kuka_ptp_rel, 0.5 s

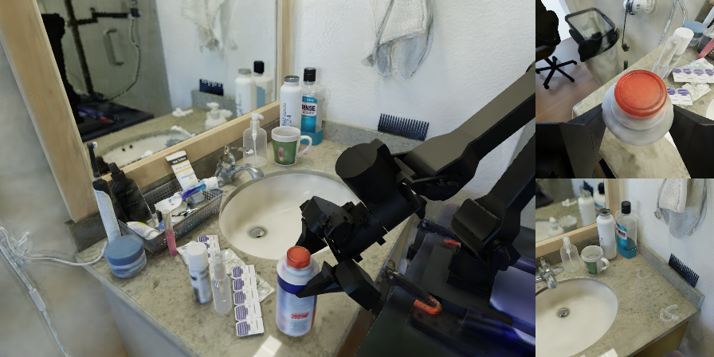R joints 47 69 27 1 -1 0, 223 244 123, 51 56 -65, 74 -67 0, 53. Camera 63 551 496, 50 -71 -51, -82 -57 0

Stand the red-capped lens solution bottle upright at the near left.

PTP_REL {A1 0.38, A2 0.68, A3 -1.01, A4 1.62, A5 0.04, A6 -0.10}
GRIP(42.9)
